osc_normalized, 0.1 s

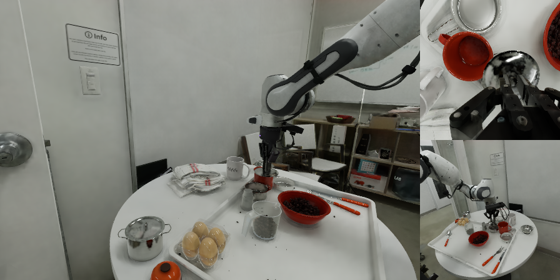R 728 -106 130, -1 0 -100, -77 64 1, 15. Camera 422 612 424, 62 -74 -24, -76 -64 3

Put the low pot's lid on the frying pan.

[-0.024, -0.086, -0.008, 0.000, 0.000, 0.000, 0.99]
